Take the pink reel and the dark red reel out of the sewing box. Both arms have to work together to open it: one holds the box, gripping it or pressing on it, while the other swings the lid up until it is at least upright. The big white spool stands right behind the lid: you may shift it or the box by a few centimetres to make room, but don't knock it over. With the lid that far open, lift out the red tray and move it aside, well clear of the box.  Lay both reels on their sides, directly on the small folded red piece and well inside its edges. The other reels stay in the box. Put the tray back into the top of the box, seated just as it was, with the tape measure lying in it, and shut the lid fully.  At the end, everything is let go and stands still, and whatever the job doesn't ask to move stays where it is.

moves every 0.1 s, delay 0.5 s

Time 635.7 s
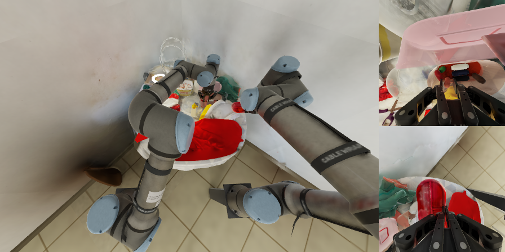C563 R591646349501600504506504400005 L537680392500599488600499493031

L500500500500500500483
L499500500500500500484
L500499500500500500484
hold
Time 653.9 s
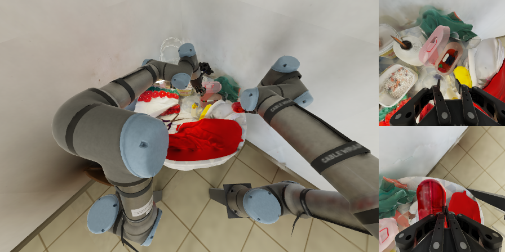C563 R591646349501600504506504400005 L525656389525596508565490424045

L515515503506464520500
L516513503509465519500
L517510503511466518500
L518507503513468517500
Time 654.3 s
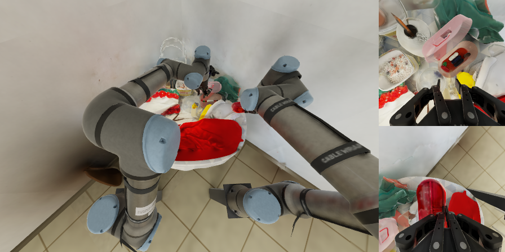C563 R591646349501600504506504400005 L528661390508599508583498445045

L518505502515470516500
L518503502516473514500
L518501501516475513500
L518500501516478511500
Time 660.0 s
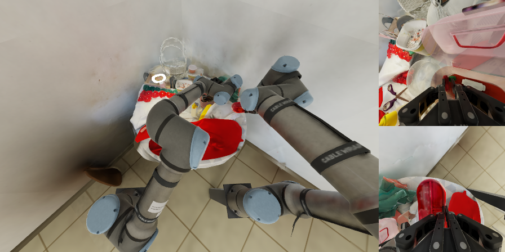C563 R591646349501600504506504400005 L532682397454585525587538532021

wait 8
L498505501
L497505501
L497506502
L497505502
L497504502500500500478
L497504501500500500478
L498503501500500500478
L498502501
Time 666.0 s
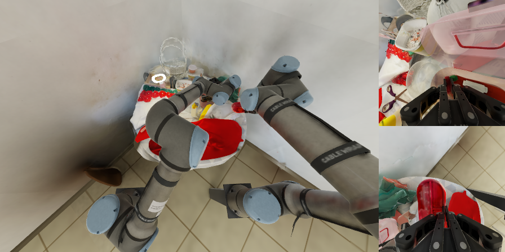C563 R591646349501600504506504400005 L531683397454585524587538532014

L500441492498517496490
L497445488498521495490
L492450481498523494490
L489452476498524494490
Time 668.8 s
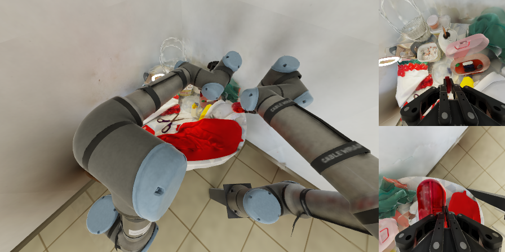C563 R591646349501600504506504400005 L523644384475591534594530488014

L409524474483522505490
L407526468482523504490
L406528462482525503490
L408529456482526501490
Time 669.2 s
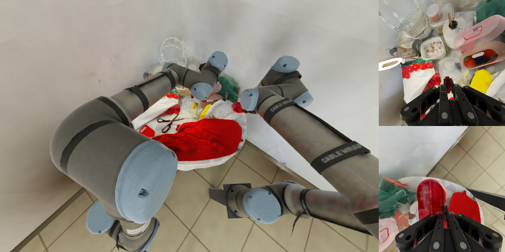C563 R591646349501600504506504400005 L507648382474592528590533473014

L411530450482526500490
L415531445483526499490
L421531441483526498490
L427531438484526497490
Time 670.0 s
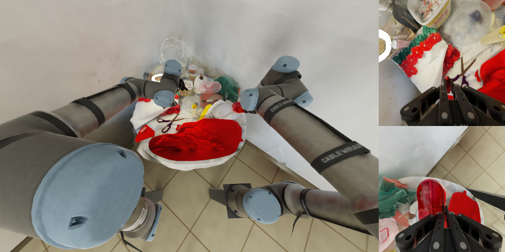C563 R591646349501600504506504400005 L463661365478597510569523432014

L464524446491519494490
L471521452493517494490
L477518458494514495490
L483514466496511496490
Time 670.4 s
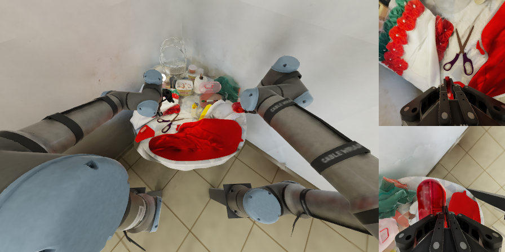C563 R591646349501600504506504400005 L447668350482598502554512417014

L489511475497508497490
L493507484498505498490
L497504491499503499490
L499502495
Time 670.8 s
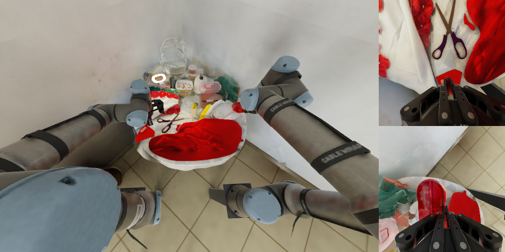C563 R591646349501600504506504400005 L439674338487599498541503409014

L500501497
L500501498
hold
hold
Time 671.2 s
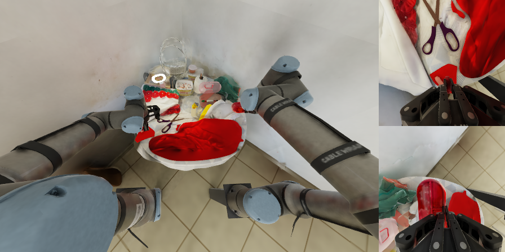C563 R591646349501600504506504400005 L436676332489599496535500406014

hold
hold
hold
L500506500
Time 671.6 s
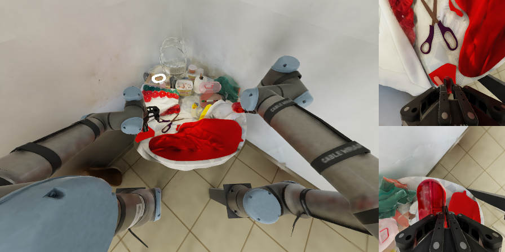C563 R591646349501600504506504400005 L436676332489599496534500406014

L500512500500499500490
L500518499500498500490
L500522498
L500524498500497500490
L500520498
L499520498
L499520499
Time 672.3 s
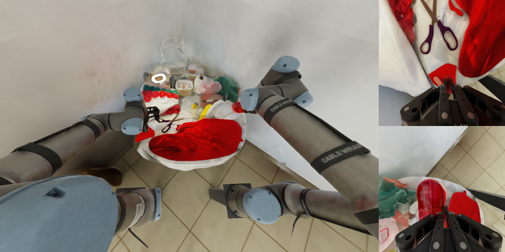C563 R591646349501600504506504400005 L436677331489599496534500406014

L499517499
L500514499
L500510500500499500514
L500506500499499500507
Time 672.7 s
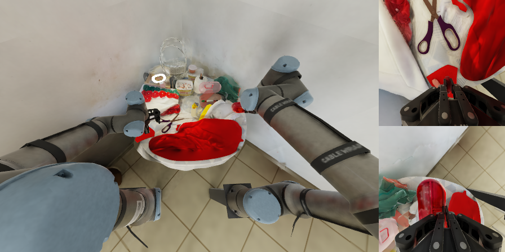C563 R591646349501600504506504400005 L436683331489599496536500407014

L500504500499500500507
L500502500499500500507
hold
hold
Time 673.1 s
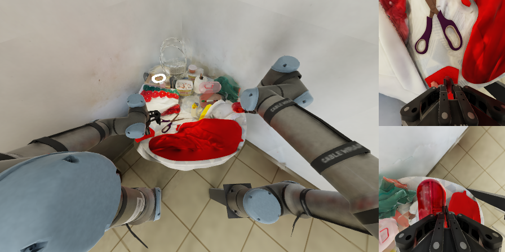C563 R591646349501600504506504400005 L435686331489599496537500407014

hold
hold
hold
hold
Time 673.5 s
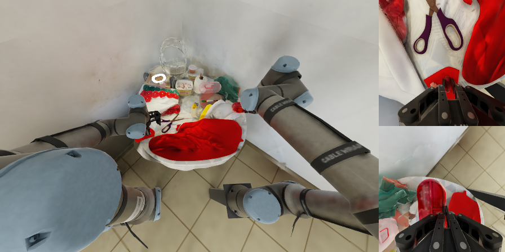C563 R591646349501600504506504400005 L435688331489599495537500407021

hold
L501497500
L502494500
L502482501
L503471501
L503461501501500500512
L503454501501500500512
L503450501501500500524
L503448501501500500523
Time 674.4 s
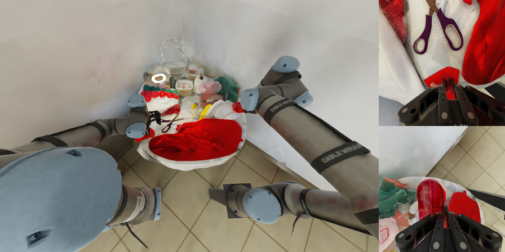C563 R591646349501600504506504400005 L436687331489599495537499407021

L502460501500499500513
L501473500500499500511
L501484500
L500492500
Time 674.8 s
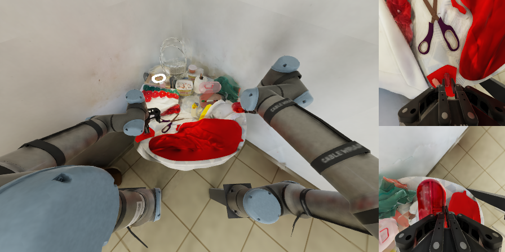C563 R591646349501600504506504400005 L436679331489599495537500407026

L500496500
L500498500
hold
hold
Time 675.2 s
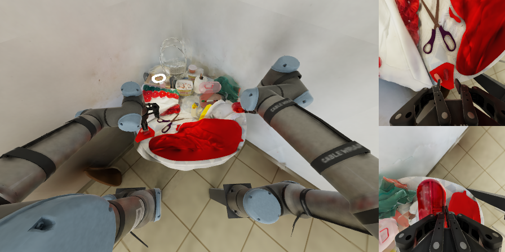C563 R591646349501600504506504400005 L437669331489599495537500407045

hold
hold
hold
R489500512
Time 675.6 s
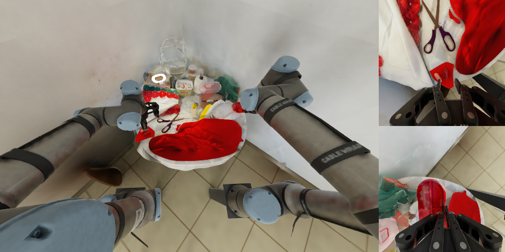C563 R591646349501600504506504400005 L437668331489599495537500407044

R460501541
R418505576502500500496
R423505570
R391512586503500500496
R414511564
R397517566502500501496
R406518555
R428514540
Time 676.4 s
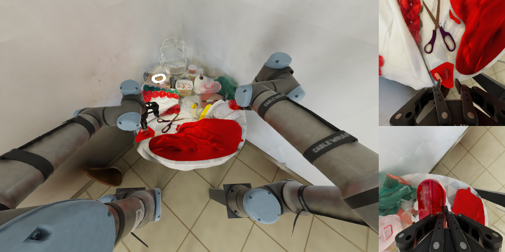C563 R580647360501600504506504400005 L437667332489599496538500407044

R451510526
R473506514
R486503507
R493502504
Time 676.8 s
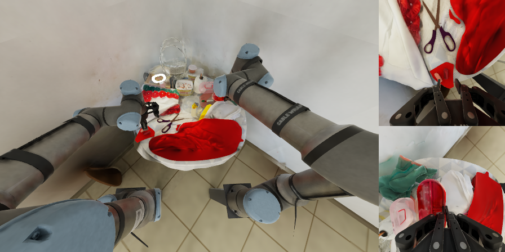C563 R557650376501600506506506400005 L437668331489599495538500407044

R496501502
R498500501
hold
hold
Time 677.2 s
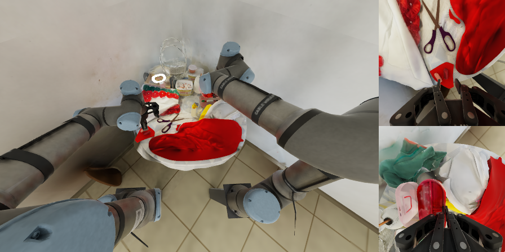C563 R546652382500600506506506400005 L437668331489599495538500407044

hold
hold
R501506501
R501511503
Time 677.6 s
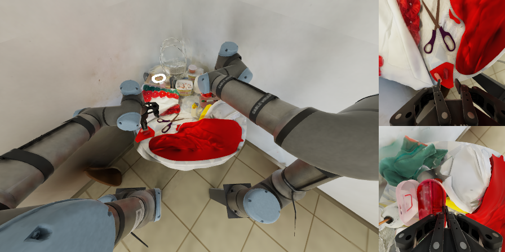C563 R545653383500600506506506400005 L437668331489599495538500407044

R501517505
R502522505
R502524506
R502525506
R502520505
R502521505
R502521505
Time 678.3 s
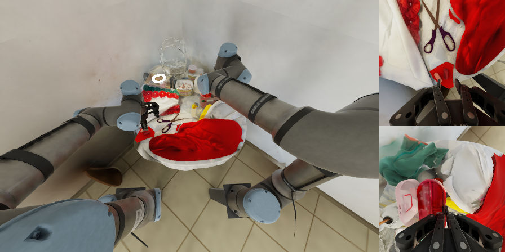C563 R545654384500600507506507400005 L437668331489599495538500407044

R501523505
R501523505
R501523504
R501523504
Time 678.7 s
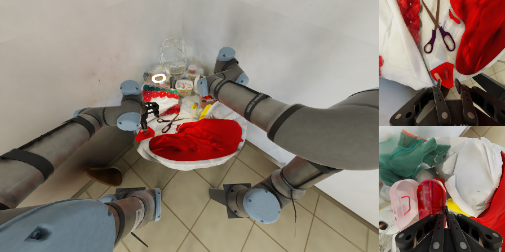C563 R545660385500600507506507400005 L437668331489599495538500407044

R501522502
R501521501
R501516500
R501511500
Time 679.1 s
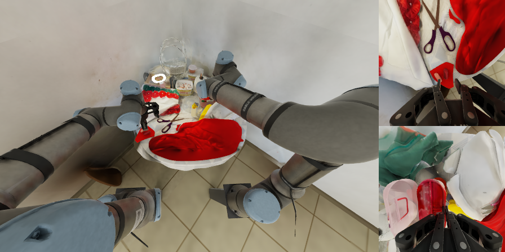C563 R545664387500600507506507400005 L437668331489599495538500407044

R501507499499501499514
R502504499499501499514
R502503499499501500514
R501502499499500500514
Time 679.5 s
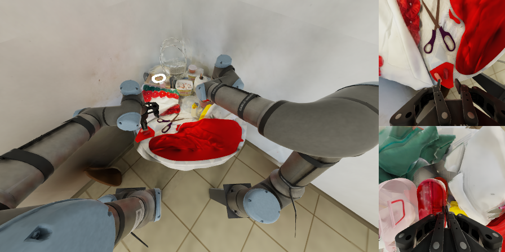C563 R545670388500600507506507400005 L437668331489599495538500407044

hold
hold
hold
hold
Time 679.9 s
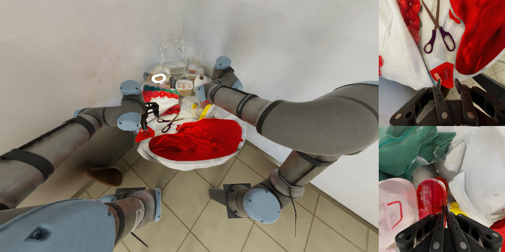C563 R545671387501600506506506400016 L437668331489599495538500407044

hold
hold
hold
hold
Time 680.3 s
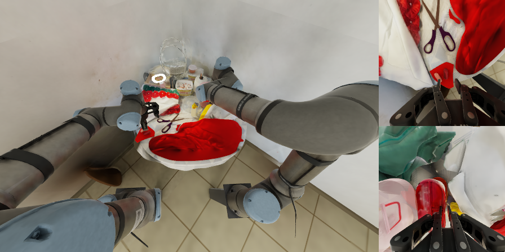C563 R545672387500600506506506400019 L437668331489599495538500407044

R500492500
R500485500
R500471503499500500494
R499459505498500500494
R499451507497500500488
R499446508496500500488
R499443509496500500487
R499442509496500500488
R499455507497500500493
R500468504498500500494
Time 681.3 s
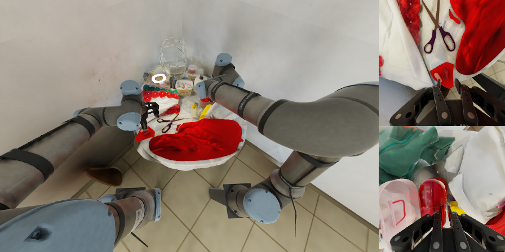C563 R545665388500600504506504400014 L437668331489599495538500407044

R500481502
R500490501
R500494500
R500497500
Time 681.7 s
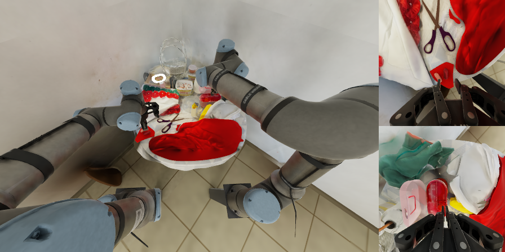C563 R545652390501600501506501400002 L437668331489599495538500407044

R500498500
hold
hold
hold
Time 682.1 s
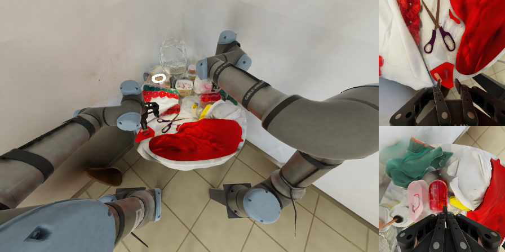C563 R545648391501600500506500400001 L437668331489599495538500407044

hold
hold
R499500505
R497498520
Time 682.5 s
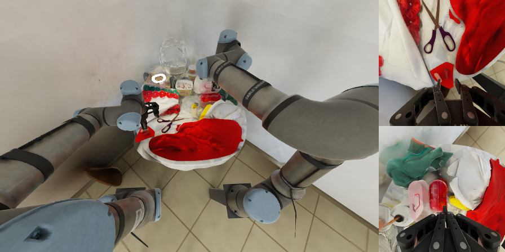C563 R545647391500600500506500400001 L437668331489599495538500407044

R495497540
R494497560
R494499576
R495501584
R497505583499499500500
R500507573
R501508556
R502507537
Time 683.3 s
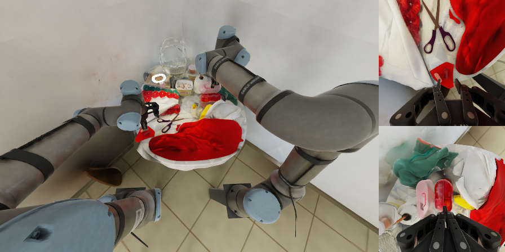C563 R543646401500600500506500400001 L437668331489599495538500407044

R501506521
R501504511
R500503505
R500503502
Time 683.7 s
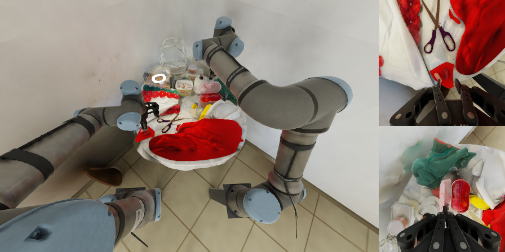C563 R543646421500600500506500400001 L437668331489599495538500407044

R500503501
R500502500
hold
hold
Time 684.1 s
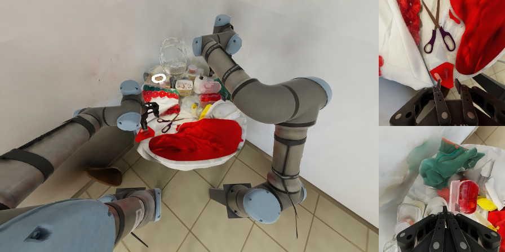C563 R543647426500600500507500400001 L437668331489599495538500407044

hold
hold
R500506500
R500512500
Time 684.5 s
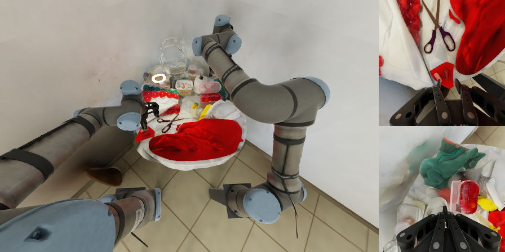C563 R543648426500600499507499400001 L437668331489599495538500407044

R500518500
R500522500
R500524500
R500525500
R500522500
R500517494
R499512488
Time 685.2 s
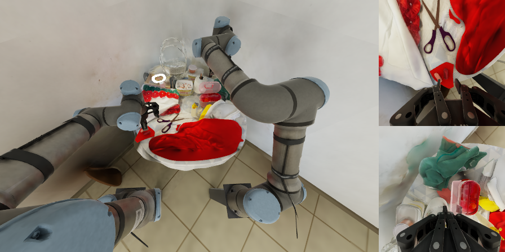C563 R543650426500600499507499400001 L437668331489599495538500407044

R499508487
R498499484
R498494482
R498491480
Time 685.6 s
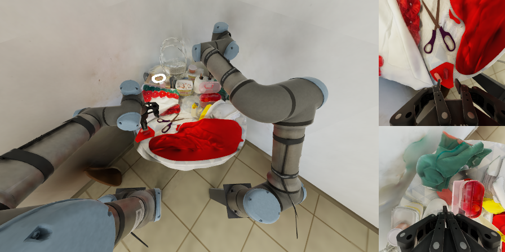C563 R543656426500600499507499400001 L437668331489599495538500407044

R499489479
R499489481
R499490480
R499492479
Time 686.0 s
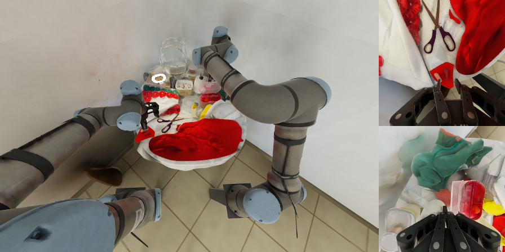C563 R543658423500600499507499400001 L437668331489599495538500407044

R500493478
R500494477
R500496476
R500498476
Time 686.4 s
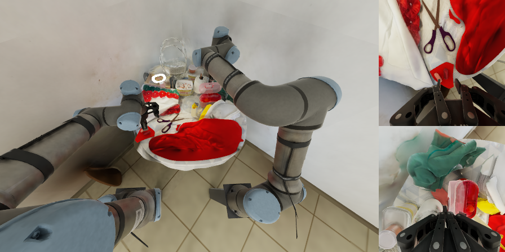C563 R543656418500600499507499400001 L437668331489599495538500407044

R500500475
R500501476
R500503476
R501504478
